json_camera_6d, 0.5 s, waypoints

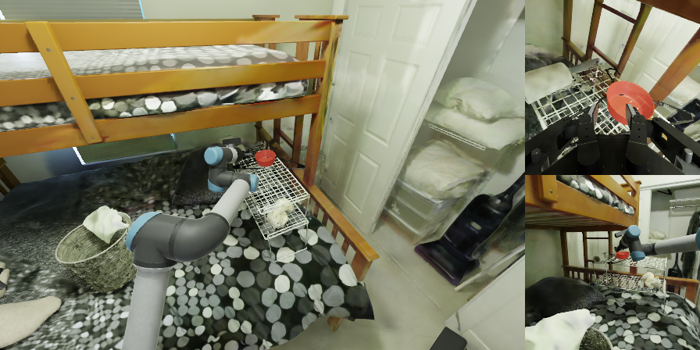R -74 -108 1173, 47 -10 88, 88 -3 -48, 41. Camera 1075, 0 -80 -60
{"arm": {"position": [-0.074, -0.108, 1.173], "rotation": [-0.075, -0.995, -0.068, 0.877, -0.033, -0.479], "gripper": 0.041}}

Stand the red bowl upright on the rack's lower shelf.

{"arm": {"position": [-0.075, -0.122, 1.193], "rotation": [-0.081, -0.994, -0.069, 0.877, -0.038, -0.478], "gripper": 0.041}}
